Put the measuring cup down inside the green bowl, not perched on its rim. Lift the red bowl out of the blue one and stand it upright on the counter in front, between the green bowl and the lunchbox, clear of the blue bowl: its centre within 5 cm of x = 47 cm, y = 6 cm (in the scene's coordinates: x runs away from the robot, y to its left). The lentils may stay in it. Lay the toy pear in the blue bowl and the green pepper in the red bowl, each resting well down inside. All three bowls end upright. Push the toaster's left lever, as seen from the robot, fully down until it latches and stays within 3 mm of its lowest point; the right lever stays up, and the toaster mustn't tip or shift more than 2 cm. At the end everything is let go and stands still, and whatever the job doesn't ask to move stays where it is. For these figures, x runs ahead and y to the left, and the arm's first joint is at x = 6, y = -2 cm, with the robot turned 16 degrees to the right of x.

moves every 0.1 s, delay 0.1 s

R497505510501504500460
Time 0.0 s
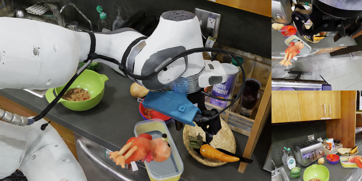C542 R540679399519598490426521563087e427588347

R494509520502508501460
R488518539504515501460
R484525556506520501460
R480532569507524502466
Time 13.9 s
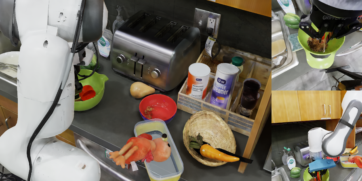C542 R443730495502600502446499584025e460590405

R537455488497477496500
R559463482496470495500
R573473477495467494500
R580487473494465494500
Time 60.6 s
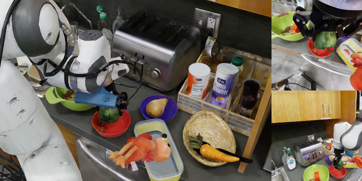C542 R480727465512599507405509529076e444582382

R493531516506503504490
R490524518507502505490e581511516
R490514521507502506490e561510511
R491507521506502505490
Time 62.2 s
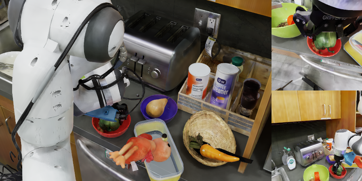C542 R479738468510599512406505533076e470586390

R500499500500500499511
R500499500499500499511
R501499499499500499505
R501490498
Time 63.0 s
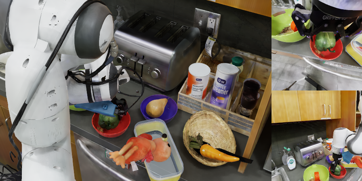C542 R477734471506599513406501534087e463584389

R508462495501502494500e423495471
R515457518504507495500
R520457537506511496500
R524459556507516500500
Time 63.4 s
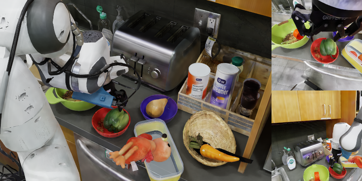C542 R479724474511598517408504538087e446582385

R526462569508519503500
R527466578509520505500
R526469583510520508500
R524471582510519510500
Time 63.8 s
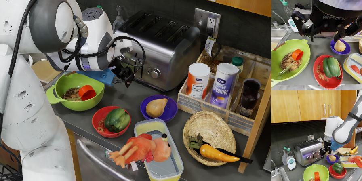C542 R487710494519595525415502553087e450583387

R523473581510519512500
R519481566508515511500
R513489551505512509500
R504498529501507506500
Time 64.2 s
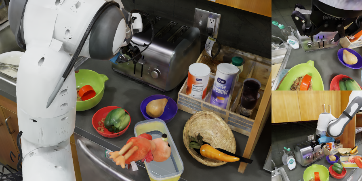C542 R494700517517592535426489566087e471586392

R500502514499504504500
R499503505497502502500
R500503500497501501500
R501503499497501500500
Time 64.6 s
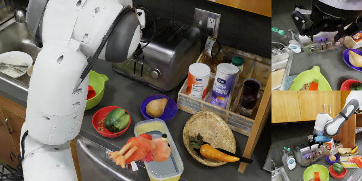C542 R495700522515592536429484569087e477589395

R501503498
R500503499
R500502499
hold
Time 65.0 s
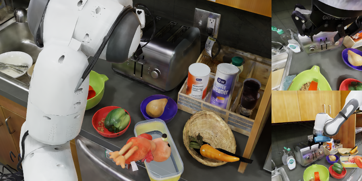C542 R495700522515593534430485570087e478589395

hold
hold
hold
hold
R502502503500500500460
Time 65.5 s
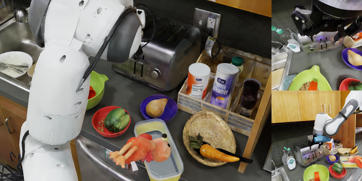C542 R495701522515593534430486570087e478590396

R504504506500500500460
R506506509500500500460
R506508511500501501460
R506508513500501501460
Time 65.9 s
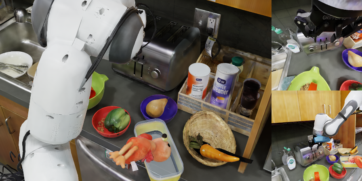C542 R496701523516593534430486570059e479591397

R505509513500501501460
R504509513500501501460
R504510512500501501465
R503511510501500501474
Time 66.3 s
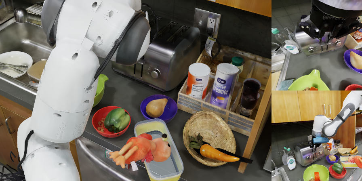C542 R498704526516593533431487571021e483593400

R502512509501500501484
R501513507501501501494
R499513506
R498516504
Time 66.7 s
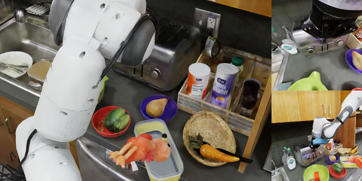C542 R499708528516593532431487571000e485596402

R497519503
R496521502
R495523502
R494525502502499502500
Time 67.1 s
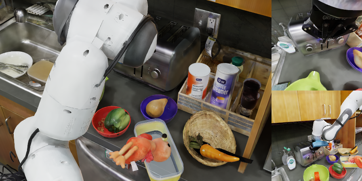C542 R500713527517593531432488572000e487598405

R494528501502499502500
R494529500502499503500
R493529500503499503500
R494526501503499503500
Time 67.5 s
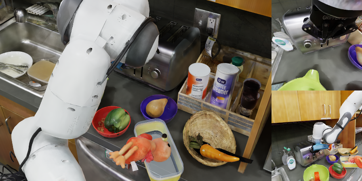C542 R499720527518593531432489572000e488600408

R494523501503499503500
R494516501503499503500
R494511502502499503500
R494508501502499503500
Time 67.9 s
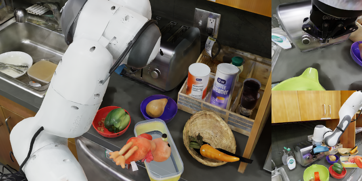C542 R499725527518593532431489572000e489602410

R494508501502499503500
R494509501502499503500
R494509501502499503500
R493498500502499503500
R493488499502500503500
R486477489502500503500
R480466479502500503500
R477467471
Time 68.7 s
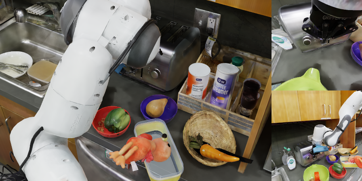C542 R498723527517593533432487572000e488601409

R478472464
R484482467
R489490474
R493494482
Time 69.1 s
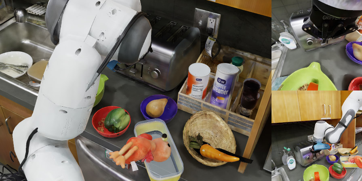C542 R493716522517593533432487573000e483595403

R494496487501498502500
R494497490501498503500
R494496492502498503500
R496496493
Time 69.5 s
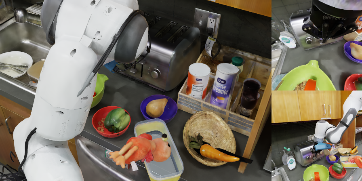C542 R493715520517593532432487572000e481594402

R497497494
R498497496
R498498499
hold
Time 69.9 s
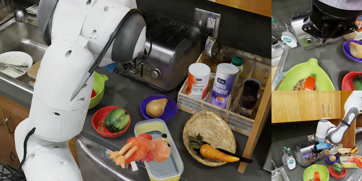C542 R492715518515593534431485571000e480592400

hold
R501501502
R501501502
R501501502
R500501502
R500501502
R500501502
R500501502
R497493496500500500540
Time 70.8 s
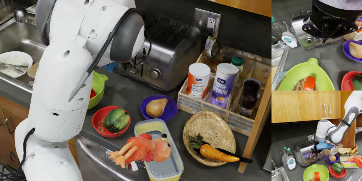C542 R492714518515593534431485571000e480592399

R493485491500500500540
R488472481500500500540
R486462471499500498540
R488463468499500496540
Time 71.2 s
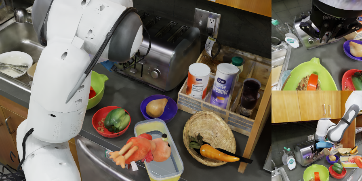C542 R489710517511593534432482571025e477590397

R492468467499500494540
R498481472498500493540
R503490479499500493538
R506497486499501494529
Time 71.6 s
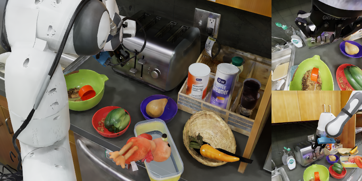C542 R485701512511593534432482571062e463584390

R506500491499501496520
R504500495500500498511
R503499497
R501499498
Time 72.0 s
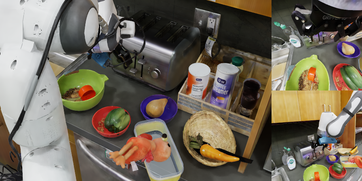C542 R486701509514593534431485571087e458583389

R500499498
hold
hold
hold
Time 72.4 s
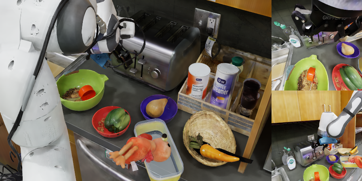C542 R486701509515593534431485571087e457583389

hold
hold
hold
hold
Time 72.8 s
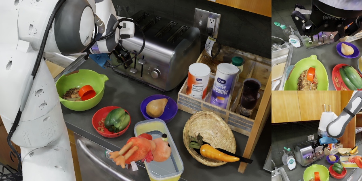C542 R486701508516593534431486571087e456583388

hold
hold
hold
hold
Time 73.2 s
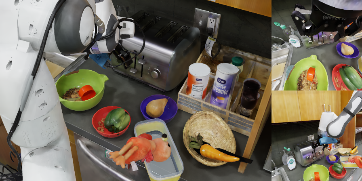C542 R486701508515593534431486571087e456583388

hold
hold
hold
hold
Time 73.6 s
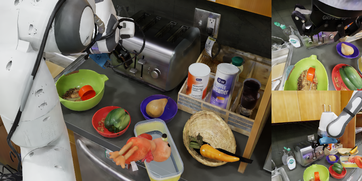C542 R486701508515593534431486571087e456583388

hold
hold
hold
hold
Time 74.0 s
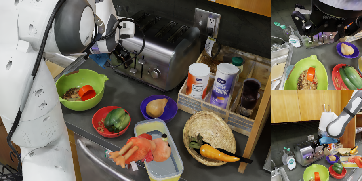C542 R486701508515593534431486571087e456583388

done
